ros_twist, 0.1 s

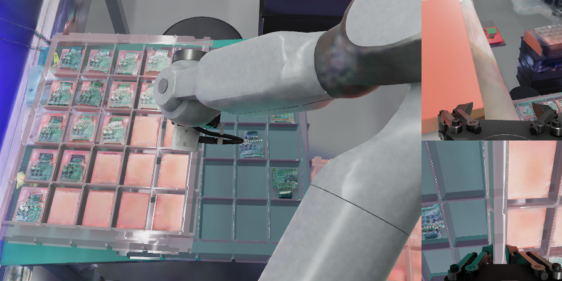R 515 -141 61, 39 1 -92, 10 99 5, 20. L 416 321 545, 77 -25 -59, -29 -96 2, 89. Camera 7 -195 902, 48 3 -87, 0 -100 -3

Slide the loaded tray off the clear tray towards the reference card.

right_twist: {linear: {x: 0.003, y: 0.029, z: 0.000}, angular: {x: 0.00, y: 0.00, z: 0.00}}
right_gripper: {position: 0.000}
left_twist: {linear: {x: 0.000, y: 0.000, z: 0.000}, angular: {x: 0.00, y: 0.00, z: 0.00}}
left_gripper: {position: 0.089}
